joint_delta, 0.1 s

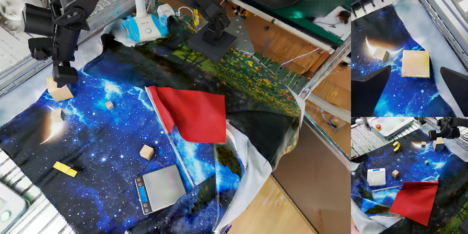R joints -27 134 107 -31 1 2, 507 -267 95, 45 -26 -85, -50 -87 0, 86. Camera 654 298 653, -40 -28 -87, -61 79 3

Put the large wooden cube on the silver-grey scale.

R499513503510498499501
